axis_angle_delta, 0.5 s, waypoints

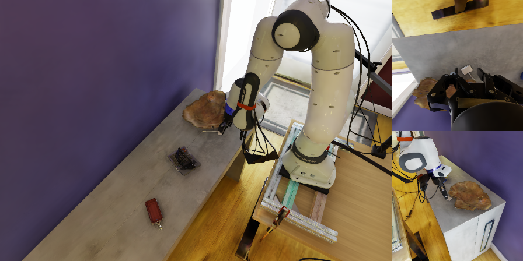R 376 -65 48, 14 -3 -99, 21 98 0, 60. Camera 135 698 1032, 30 -54 -79, -88 -48 0

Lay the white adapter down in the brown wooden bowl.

position: 1.8 0.1 -3.6; rotation: -0.14 0.35 -0.93 0.8
